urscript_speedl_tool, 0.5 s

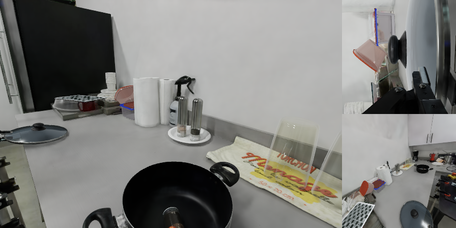R -735 352 713, 80 16 58, -14 99 -8, 22. Camera 391, 1 30 95, 100 -3 0

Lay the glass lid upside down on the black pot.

speedl(in_tool([0.023, -0.172, 0.059, -0.49, -0.15, -0.07]), a=5)
rq_move(255)
